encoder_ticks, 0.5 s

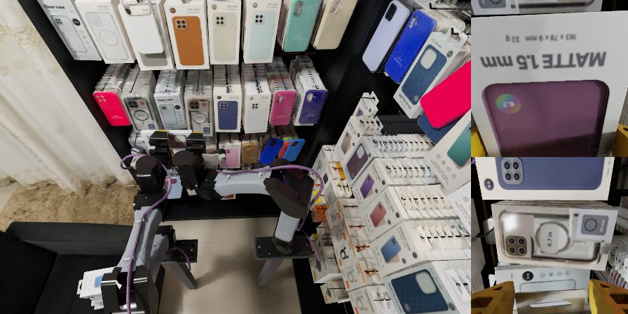R joints 66 93 58 26 72 98, 303 84 570, 99 -11 -6, -6 -1 -100, 49. L joints 2 37 21 16 5 -90, 301 203 568, 100 -6 -1, 1 -1 100, 85. Camera -245 -3 1192, 60 -5 -80, -5 -100 2
2798,3108,2704,2339,2867,3166,49,2065,2472,2284,2232,2108,1027,85

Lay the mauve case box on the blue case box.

2798,3107,2707,2321,2866,3183,62,2065,2474,2286,2229,2108,1023,81
